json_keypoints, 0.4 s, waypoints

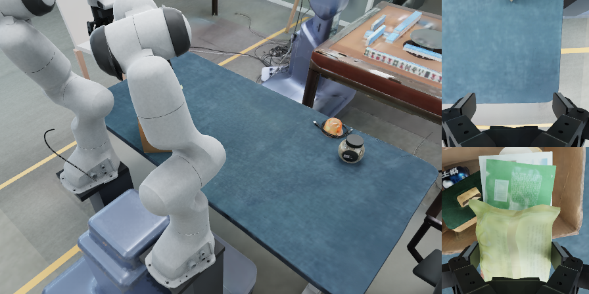R 338 215 201, 11 -13 -99, 83 56 2, 76. L 308 541 317, 0 0 -100, -100 0 0, 85. Camera -364 -707 998, 53 49 -69, 68 -73 0
{"right": {"points": [324.7, 230.4, 319.7, 297.7, 188.2, 200.5, 377.3, 241.9, 202.2]}, "left": {"points": [307.4, 540.7, 437.4, 255.2, 540.9, 317.3, 360.2, 541.0, 317.5]}}

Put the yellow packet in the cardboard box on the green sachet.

{"right": {"points": [312.5, 253.8, 321.1, 286.0, 209.7, 202.5, 365.1, 264.1, 203.5]}, "left": {"points": [307.4, 540.7, 437.4, 255.2, 541.0, 317.3, 360.2, 541.1, 317.6]}}
